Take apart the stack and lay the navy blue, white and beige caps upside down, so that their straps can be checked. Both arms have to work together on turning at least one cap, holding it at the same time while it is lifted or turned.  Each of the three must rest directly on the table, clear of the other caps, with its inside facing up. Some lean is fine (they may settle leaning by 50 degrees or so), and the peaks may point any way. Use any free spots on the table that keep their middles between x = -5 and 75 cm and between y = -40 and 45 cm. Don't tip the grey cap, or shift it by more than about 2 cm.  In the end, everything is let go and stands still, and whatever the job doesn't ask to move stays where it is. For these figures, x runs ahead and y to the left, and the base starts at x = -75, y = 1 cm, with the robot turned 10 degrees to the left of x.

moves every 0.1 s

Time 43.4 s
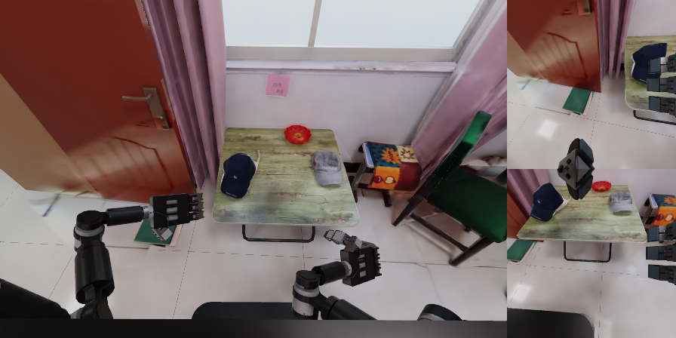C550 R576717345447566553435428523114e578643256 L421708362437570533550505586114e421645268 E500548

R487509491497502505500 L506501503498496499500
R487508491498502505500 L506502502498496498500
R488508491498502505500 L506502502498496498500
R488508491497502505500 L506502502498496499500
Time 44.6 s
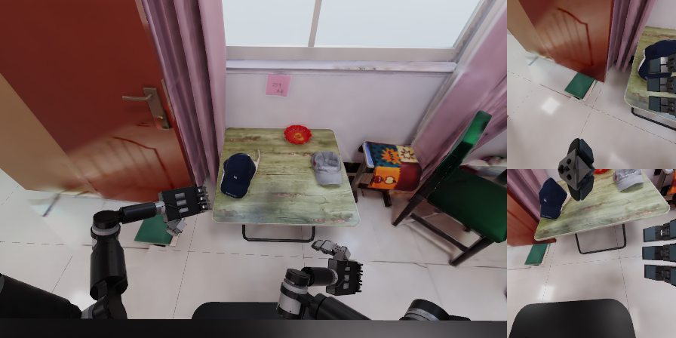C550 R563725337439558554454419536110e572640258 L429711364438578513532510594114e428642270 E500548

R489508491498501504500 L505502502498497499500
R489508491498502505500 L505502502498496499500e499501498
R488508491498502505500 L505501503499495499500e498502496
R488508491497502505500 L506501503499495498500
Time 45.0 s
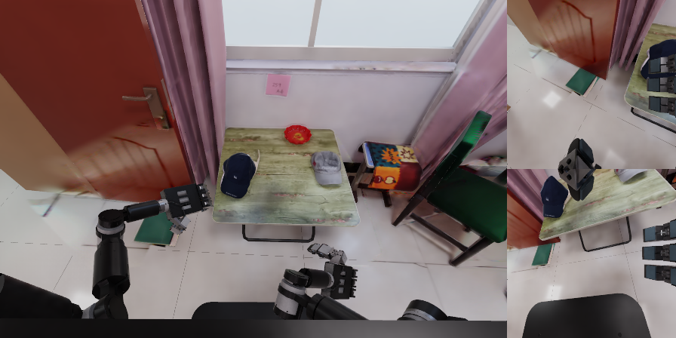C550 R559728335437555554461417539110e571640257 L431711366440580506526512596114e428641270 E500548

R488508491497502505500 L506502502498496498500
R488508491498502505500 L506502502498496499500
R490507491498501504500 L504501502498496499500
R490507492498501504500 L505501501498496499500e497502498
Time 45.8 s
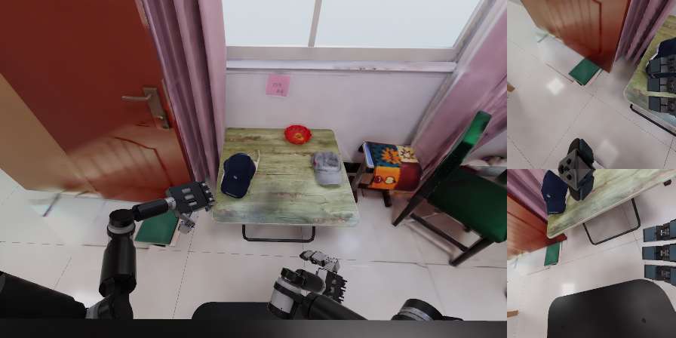C550 R550734329433549555476415547110e568638258 L436714367444583493514518597114e431640270 E500548

R488508491498502505500e501501502 L506501502498496498500e497502499
R490507492498501504500 L505501502498496499500e495503497
R490507491498502504500 L504502502499496500500
R489507491497502504500 L504502502499496499500
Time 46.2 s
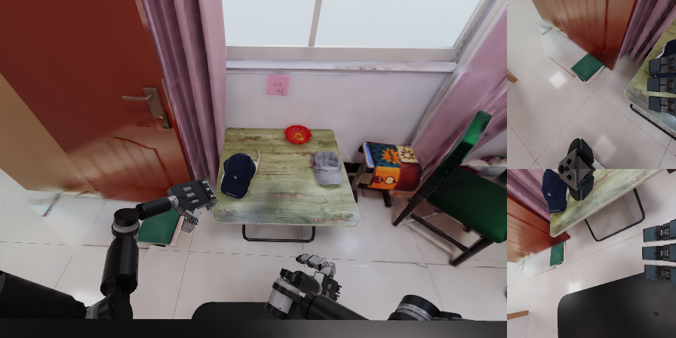C550 R546737327432547556482415549110e568638259 L437714368447584487508520598114e431640270 E500548

R488508491497501504500 L505502502498496498500
R488508491498502505500 L506502502498496498500
R488508490498502505500 L506501503498495499500e497502498
R489508490498502505500 L506501502498495499500e495503497
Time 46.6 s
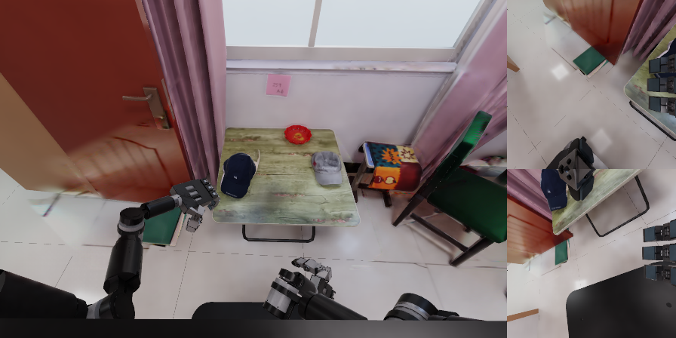C550 R541740324430543557490415552110e566637260 L441715368452585479501524597114e432639271 E500548

R490507491498502504500 L503502502499497500500
R490507491497501504500 L505502502499497499500
R489507491497501504500 L505502502498496498500
R489507491498502504500 L506501502498495498500
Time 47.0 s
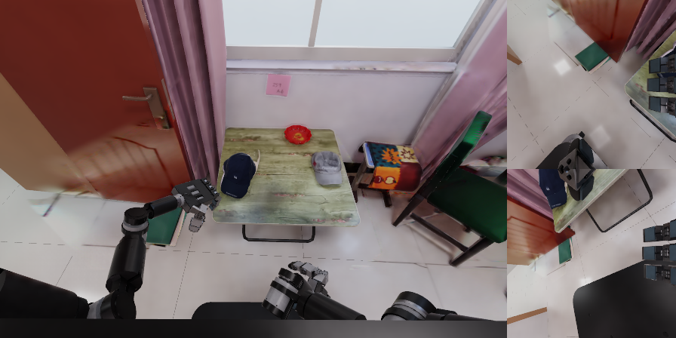C550 R538742322429541557496416555110e565636261 L443716369454585475497527596114e433639272 E500548

R488508490498502505500 L505501503498495499500e497502499
R488508490498502505500 L506502502498496499500e494503499
R488507490497502505500 L504502502499496499500
R490506491498502504500 L504502502499496499500
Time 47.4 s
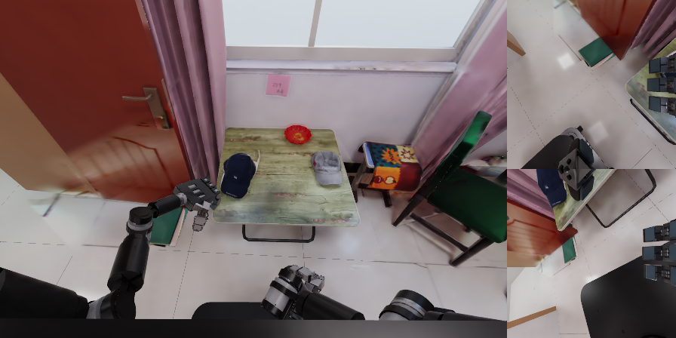C550 R533745319428537559505418557110e564635262 L445717369459586468490530595114e432639272 E500548

R490507491498502504500 L505502502498497499500
R489508490497501504500e493493504 L506501502498496499500
R489507491498502504500e493493504 L505501502499496499500e496502499
R488507491498502505500 L505502502498496498500e494503499
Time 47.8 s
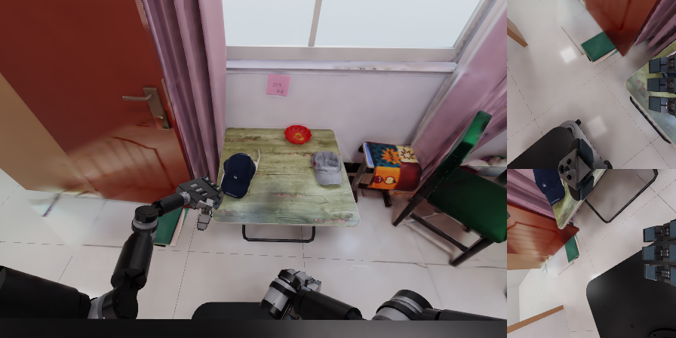C550 R529748317428534560512420559110e562633264 L448718370464586463486534593114e433638273 E500548

R488507490498501505500 L505502502498496499500
R489507491498501504500 L505501503499496499500
R490507491498501504500 L504501502499496499500
R493504494498501503500 L502501501e495503499
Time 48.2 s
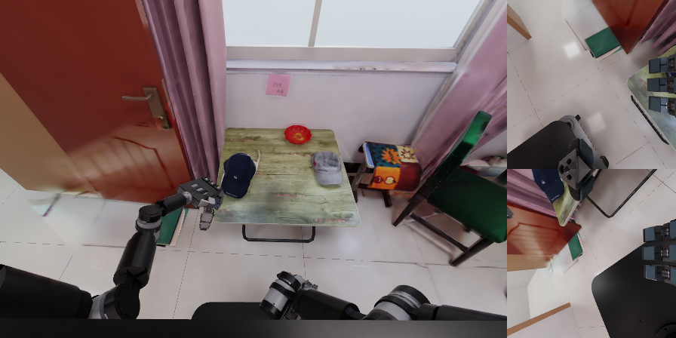C550 R525751315427531561519423561110e561632266 L450719371468585458480537591114e434637274 E500548

R494503493498501502500 L503501501499498500500e492504499
R493504492499501502500 L502501502499498500500
R493505492499501503500 L502501502499498500500
R493504493498501503500 L503501501499498499500
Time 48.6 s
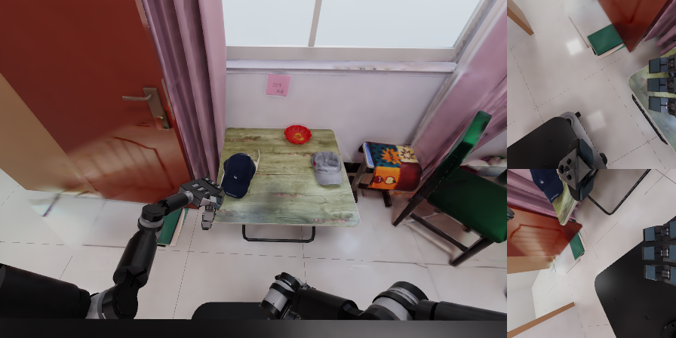C550 R522752313428529563523425561110e560631268 L451720371471585456478539589114e433638274 E500548

R494504493e497494510 L503500501500498499500
R495504494499500502500 L502501501
R494503495 L502501501499498500500e494503500
R495503493499501501500e499495510 L502500501e494503500
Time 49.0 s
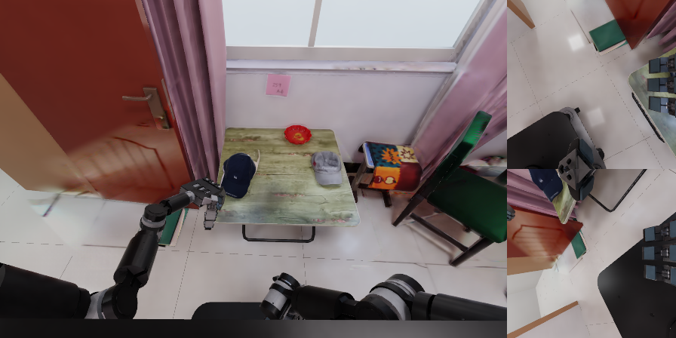C550 R520754312428528563526426562110e559630272 L453720371474584453475541588114e433638275 E500548

R495502494499500502500 L500500502500499501500
R495502495
R497503494499500501500e499495513 L501500501500499500500
R497502494
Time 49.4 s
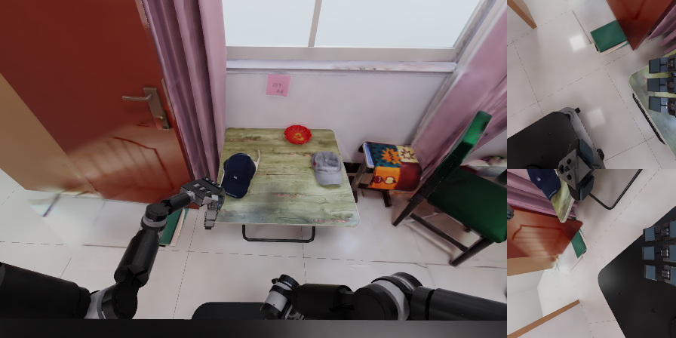C550 R519754311427527563528427563110e559628276 L453720372474584452474541587114e432638275 E500548

R497502495499500501500 L501500501e494504499
R497502495 L501500501500499500500e493505499
R497502495
R496503495499500501500
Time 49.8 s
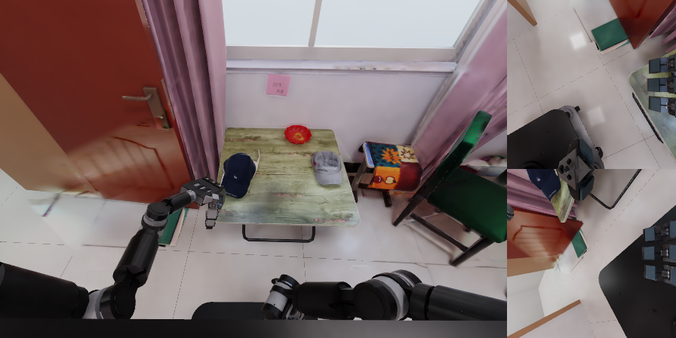C550 R518755311428526564529428563110e559628277 L454720372476584452473542587114e431638275 E500548

R496502495 L500501500500500500500
R497502494 L502501500
R497502494499500501500 L501500501500499499500
R497503494 L501500501
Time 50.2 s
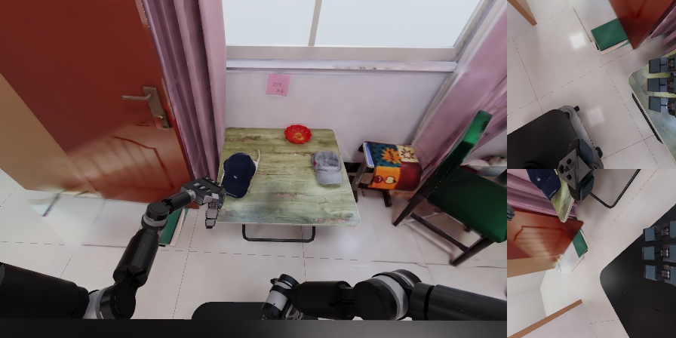C550 R517754311428525564530428563110e559627278 L454719372476584452473542587114e431638275 E500548

R497503494 L501500500499499500500
R497502494499500501500 L501500500
R496502494 L502500501500499499500e494504499
R497502495 Le492505499
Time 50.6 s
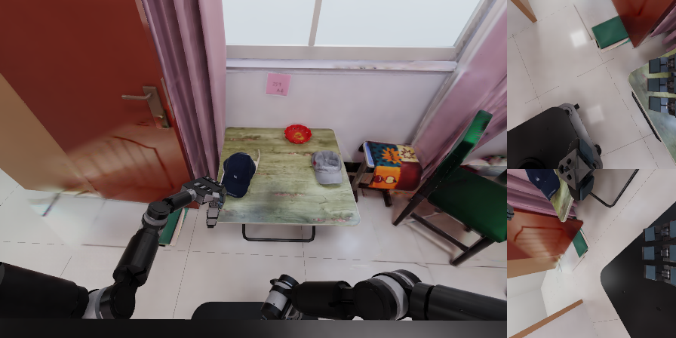C550 R517754310428525565531429563110e559627278 L455719372478584451472543586114e431638275 E500548

R498501495
R498501495
R499501495
R499501495
R499501497
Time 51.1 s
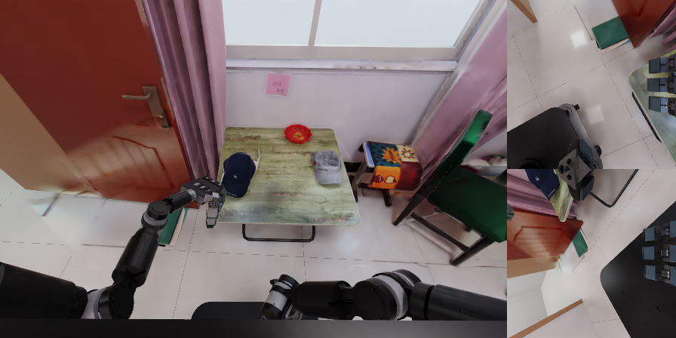C550 R517754310428525564531429563110e559627278 L454719372478584451472543586114e430639275 E500548

R500501498
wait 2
B505501500
B510502499
B515503498
B518504498
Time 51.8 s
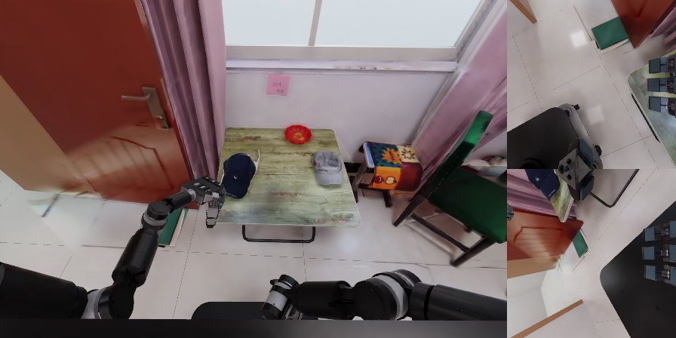C549 R514750314429525565532429563110e556623281 L453715377477584451473543586114e427635280 E500548

B519505498
B519505497
B519505497
B518505497
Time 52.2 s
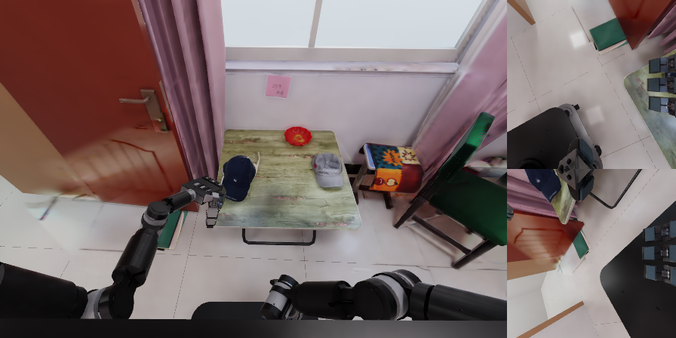C549 R510753315429525566533429562110e552626282 L449717379477584451474543586114e423637282 E500548

B518505497
B518505497
B519505498
B519505497
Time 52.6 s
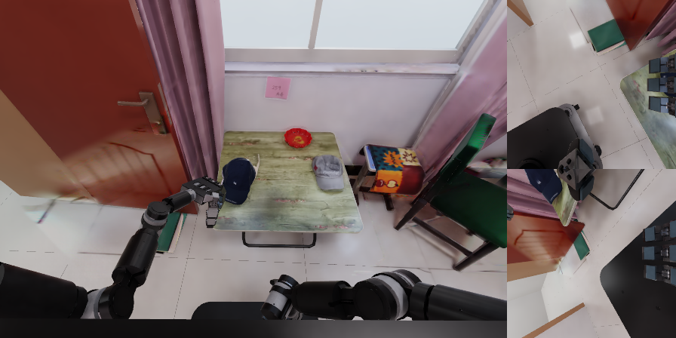C549 R514751309430525566533429562110e555624275 L453716373476584451475543587114e426635277 E500548

B519505497
B519505497
B519505497
B519505497
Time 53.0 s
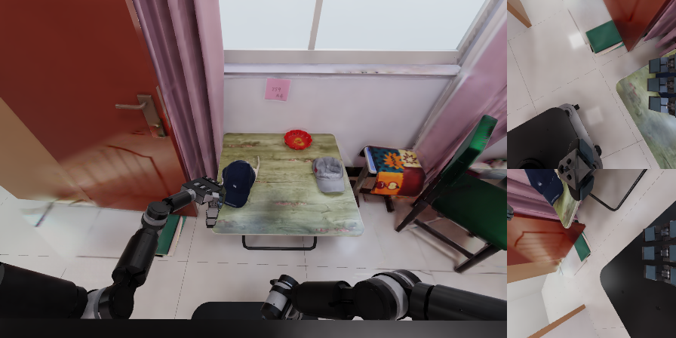C549 R517752310429525565532429563110e559625277 L456716373477584451473543586114e430636276 E500548

B519505497
B519505497
B519505497
B518505497
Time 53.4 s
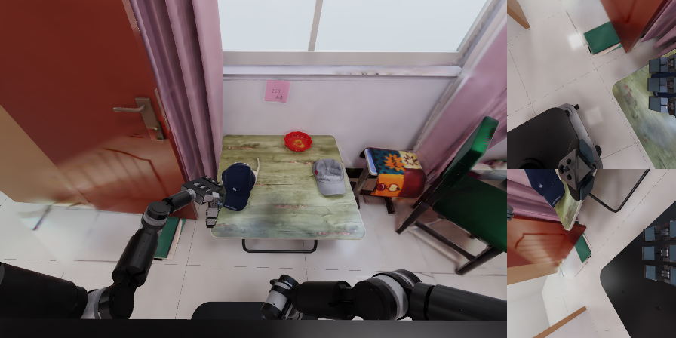C550 R516755307429525566532429563110e558627274 L455719371477584451474543586114e429639274 E500548

B518505498
B518505498
B519505497
B519505497
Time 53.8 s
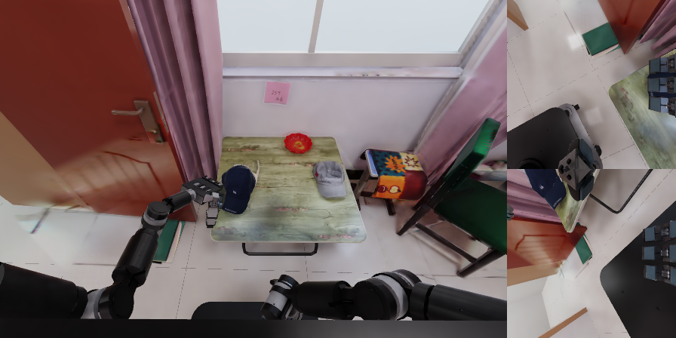C548 R514750312430525567533429562110e556622278 L454714376476584451475543587114e427634280 E500548

B519505497
B519505497
B519505497
B519505497
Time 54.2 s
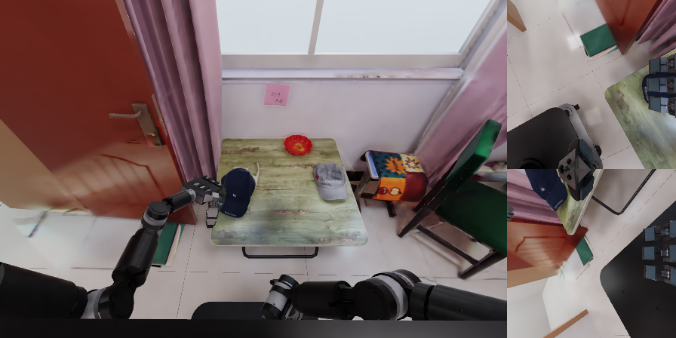C549 R517751310429525566533429562110e559624277 L456716374477584451474543586114e430635278 E500548

B519505497
B519505497
B519505497
B519505497
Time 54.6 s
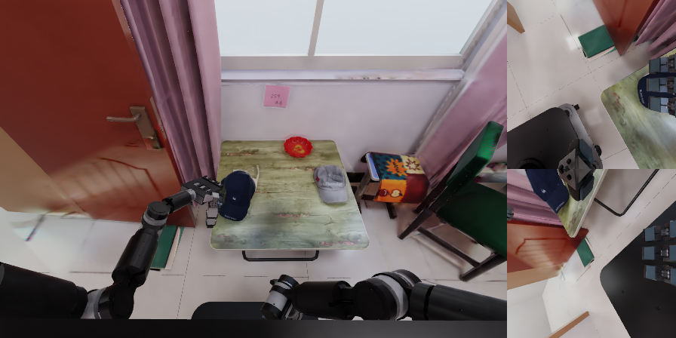C550 R515752309429525566533429562110e557625275 L454716372477584451474543586114e428636276 E500548

B518505497
B518505497
B518505497
B519505498
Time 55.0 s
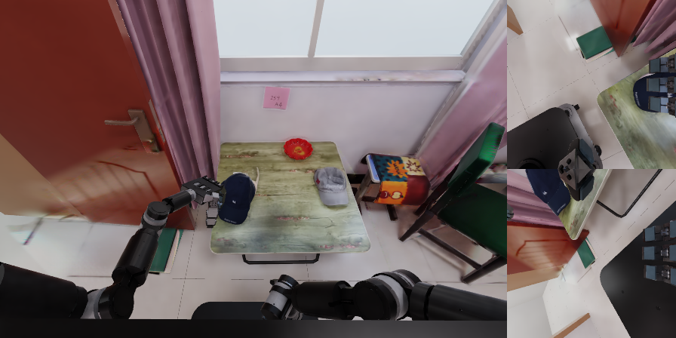C549 R516751309429525566532429563110e558624276 L455715373477584451474543586114e429635276 E500548

B519505498
B519505497
B519505497
B519504497
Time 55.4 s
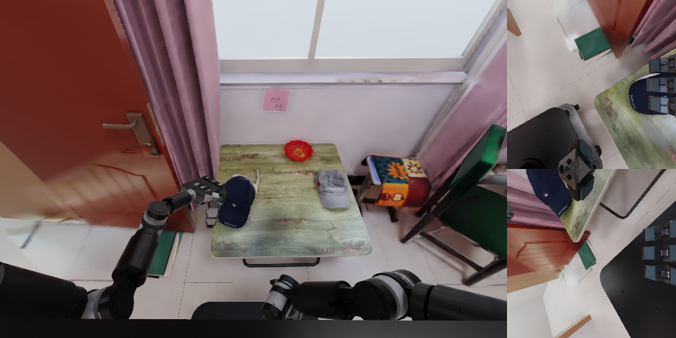C549 R513753310429525566533429562110e555626277 L452718374477584451474543586114e426637277 E500548

B519504497
B519505497
B519505497
B518505497
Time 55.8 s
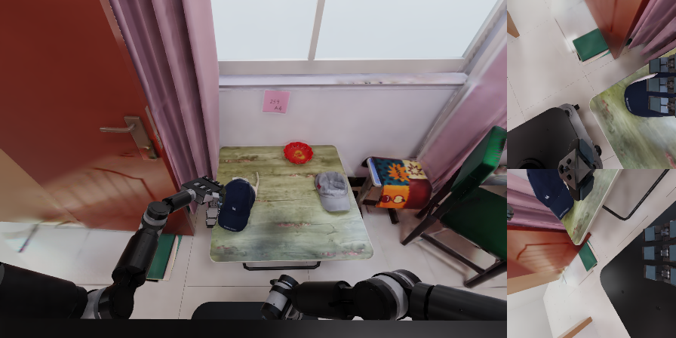C549 R514752307429525566533429562110e555625274 L453717371476584451474543587114e426636275 E500548

B518505497
B518505497
B519505497
B519505497
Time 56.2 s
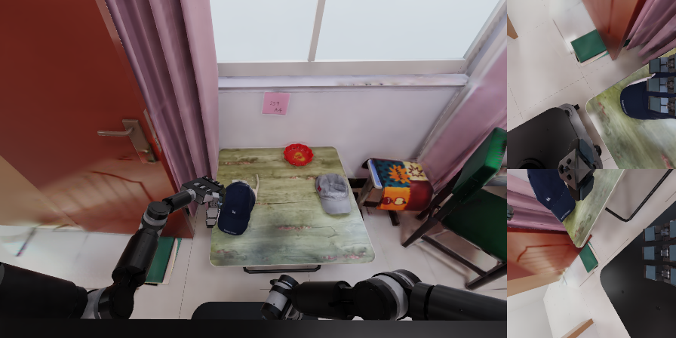C549 R517748314429525566533429562110e558621281 L456712378476584451474543586114e430632281 E500548

B519505497
B519505497
B519505497
B519505498
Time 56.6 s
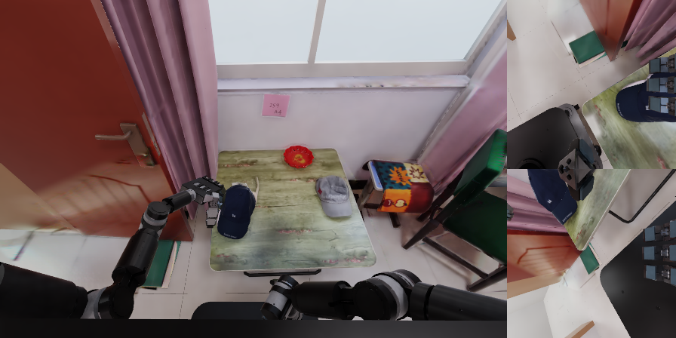C549 R513750310430525566533429562110e554623276 L452714374476584451475543587114e425634277 E500548

B519505498
B519505497
B518505497
B518505497
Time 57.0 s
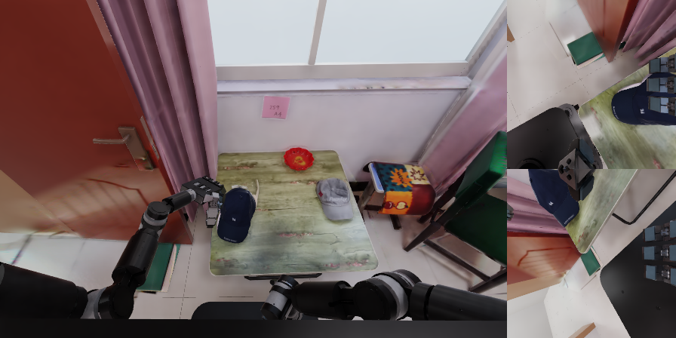C549 R510748309429525566533429562110e552621276 L450712373477584451474543586114e423632276 E500548

B518505497
B519505497
B519505497
B519505497
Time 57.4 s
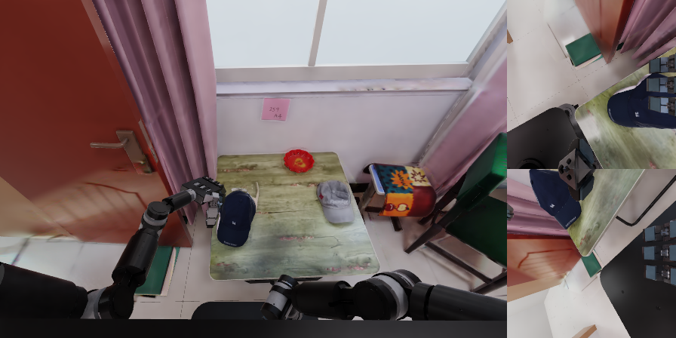C549 R516750310429525565532429563110e558623277 L455715373477584451473543586114e429635276 E500548

B519505497
B519505497
B519505497
B519505497
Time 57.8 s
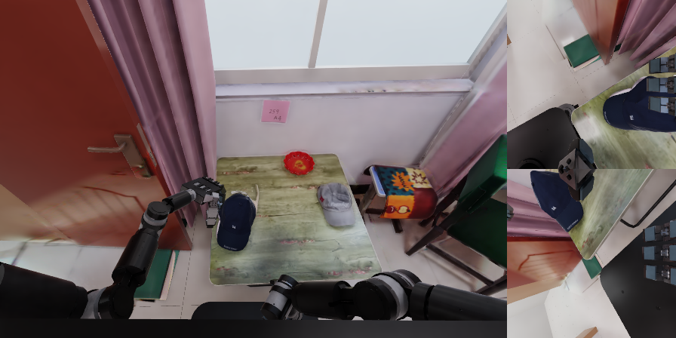C549 R515750312429525566532429563110e556623279 L453715375477584451474543586114e427634279 E500548

B519505497
B518505497
B518505497
B518505498
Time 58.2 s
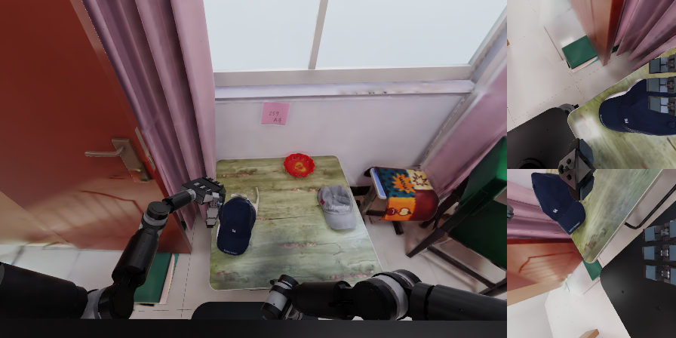C549 R514750312428525565532429563110e556623279 L452715375477584451473543586114e427635278 E500548

B519505498
B519505497
B519505497
B519505497
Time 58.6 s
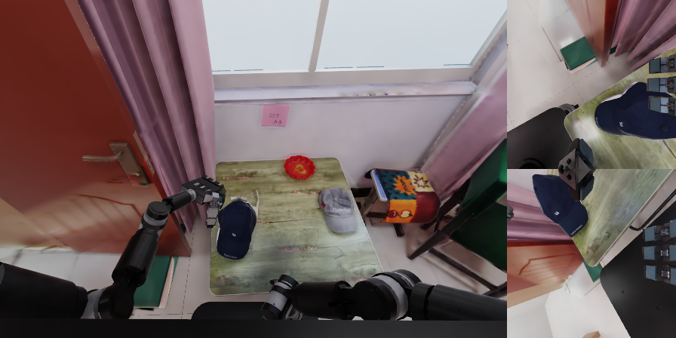C549 R520752309429525565532429563110e562625276 L458717372477584451473543586114e433636275 E500548

B519505497
B519505497
B519505497
B518505497
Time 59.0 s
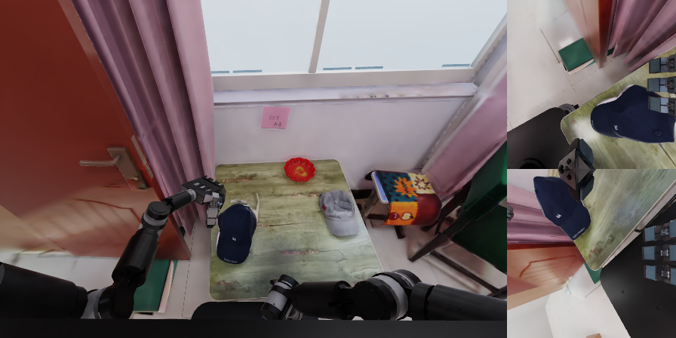C549 R517752312429525566533429562110e558625279 L455717376477584451474543586114e429636279 E500548

B518505497
B518505497
B519505497
B519505497
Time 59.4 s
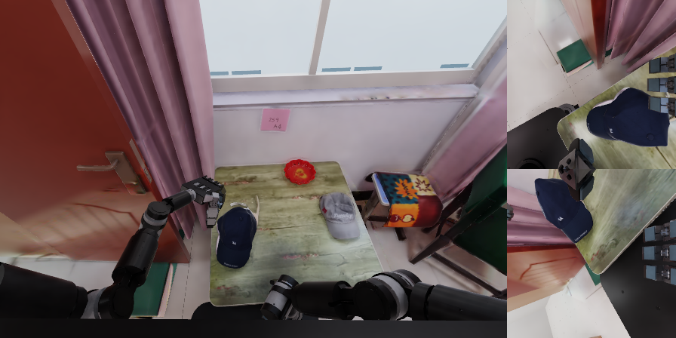C549 R512751311429525566533429562110e554624277 L451716375476584451474543586114e425635278 E500548

B519505498
B519505497
B519505497
B519505497
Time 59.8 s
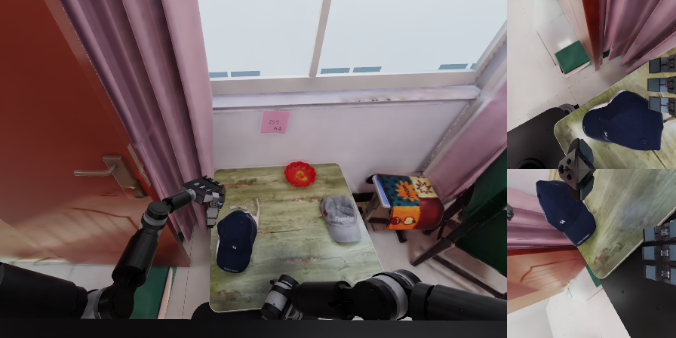C548 R515751313429525565532429563110e557624280 L454716377477584451473543586114e428636280 E500548

B519505497
B518505497
B518505497
B518505498
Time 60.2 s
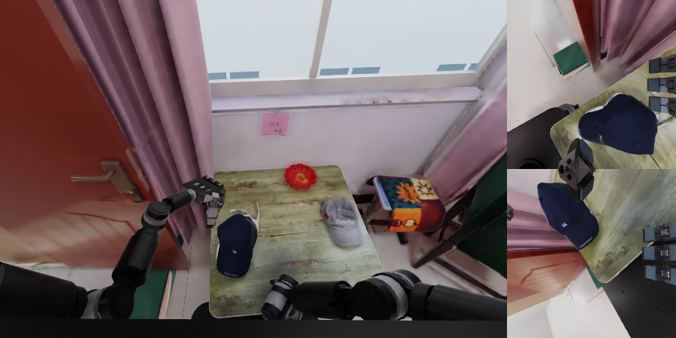C549 R515754310429525566533429562110e557627277 L454719374477584451474543586114e428639277 E500548

B514504498
B509503499
B505502499
hold
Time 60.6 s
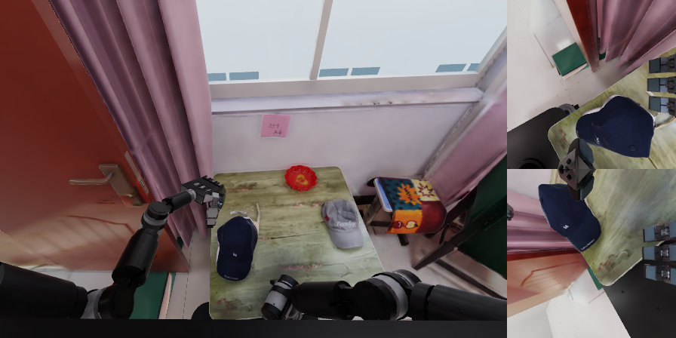C548 R513751317429525566533429562110e554624284 L452716381477584451474543586114e425635284 E500548

hold
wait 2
R499501500 L501506502
R500502500 L502511504
R500503500 L502512506
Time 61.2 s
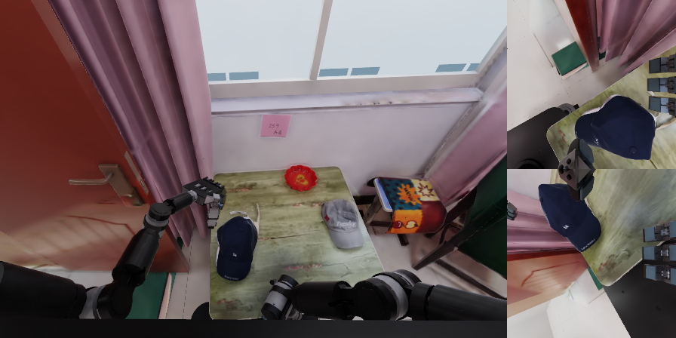C548 R512751317429525566533429562110e554624284 L452719382477584451474543586114e424636286 E500548

R500504500 L502513506
R500503500 L502513506
R500503500 L503512507
R500502500 L502508505
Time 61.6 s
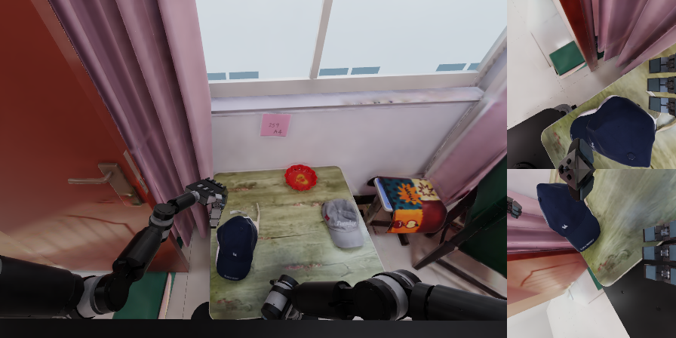C549 R515748314430525567534429562110e556621280 L456719381476584451475543587114e422632288 E500548

R500503500 L502509505
R500503500 L502512506
R500503500 L502512506
R500503501 L503511506
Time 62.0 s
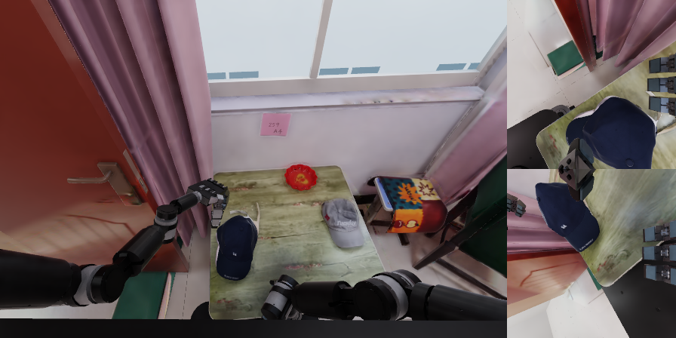C549 R515748314430525567534429562110e556621280 L457723383476584452475543587114e420631293 E500548

R499503500 L503512507
R499503500 L503512507
R500502500 L504508505
R500502500 L505508504e515482522
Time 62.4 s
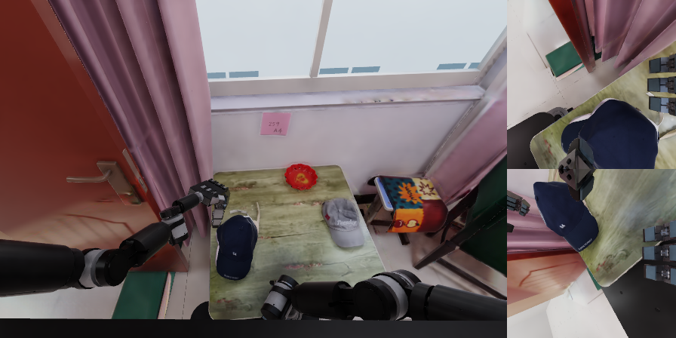C549 R514751310429525566533429563110e556624277 L455730382475584452474542587114e420630295 E500548

R500503500 L505511504
R500503500 L504510503499498498500
R500502500e504502503 L506505504499498498500e498472538
R500502500 L505502501e492478532
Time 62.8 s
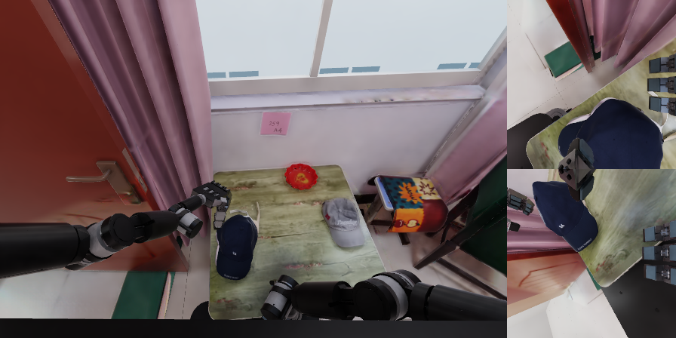C549 R514751310429525566533429563110e556624277 L457734382475584452474542587114e423619309 E500548

R500502500 L503500503500498498500
Re504500503 L502501502
Re504499503 Le492494510
Le491493512
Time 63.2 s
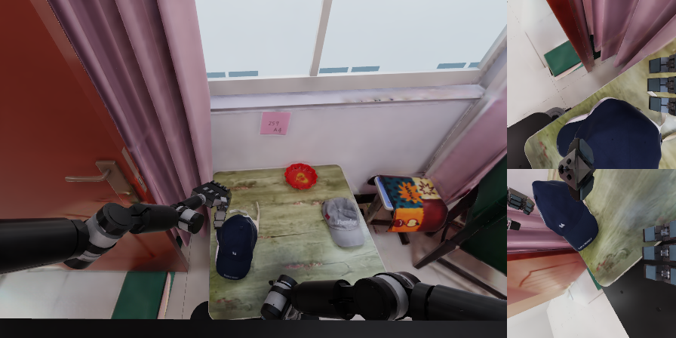C549 R513751310429525566533429563110e556624278 L457734382475584452474542587114e422617313 E500548

L502499501
hold
L503500499
L503500499
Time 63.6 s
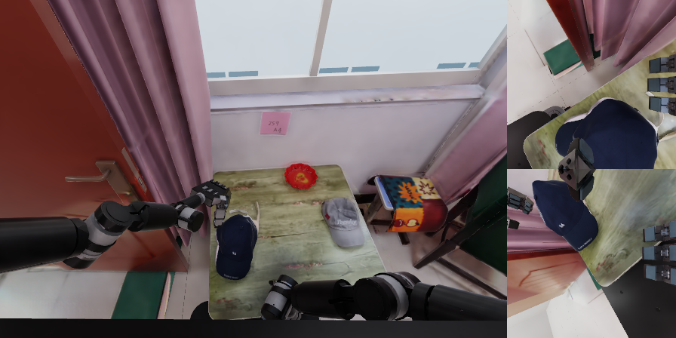C549 R513751310429525566533429563110e556624278 L457733383477584451473542586114e421616314 E500548

hold
hold
hold
hold
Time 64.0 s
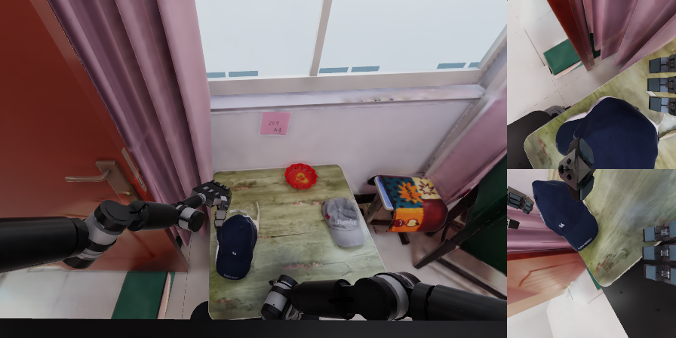C549 R513751310429525566533429563110e556624278 L457733383476584451473543587114e421616314 E500548

hold
hold
hold
L500504499501500499500
L500504500
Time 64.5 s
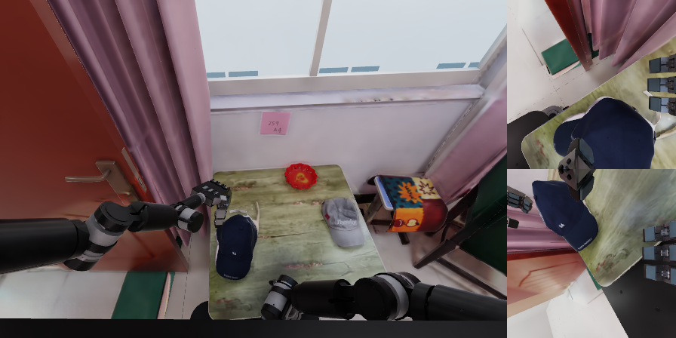C549 R513751310429525566533429563110e556624278 L457733384477585453474541587114e421617313 E500548

L500503499
hold
hold
hold
